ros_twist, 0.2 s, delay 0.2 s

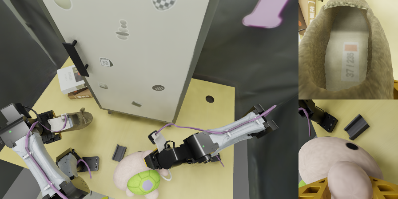R -19 -47 191, 16 70 -70, 53 -65 -53, 35. L 137 355 215, 46 0 -89, -86 -24 -45, 73. Camera -153 -39 889, 50 -3 -86, -7 -100 0

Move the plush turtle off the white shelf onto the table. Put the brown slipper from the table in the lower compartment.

right_twist: {linear: {x: -0.043, y: 0.040, z: -0.111}, angular: {x: -0.06, y: 0.05, z: -0.24}}
right_gripper: {position: 0.000}
left_twist: {linear: {x: 0.000, y: 0.000, z: 0.000}, angular: {x: 0.00, y: 0.00, z: 0.00}}
left_gripper: {position: 0.032}
